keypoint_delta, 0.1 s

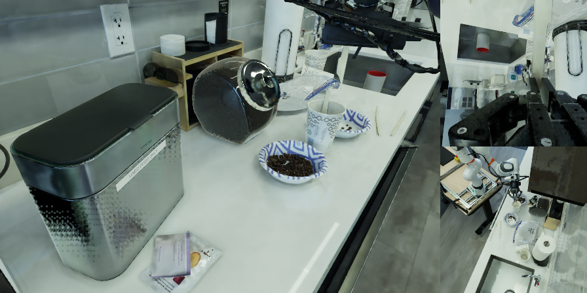R 297 115 686, 28 52 81, -94 0 33, 11. Camera 401, 0 54 84, 100 -1 0

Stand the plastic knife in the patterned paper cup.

R480497463494483512513483505
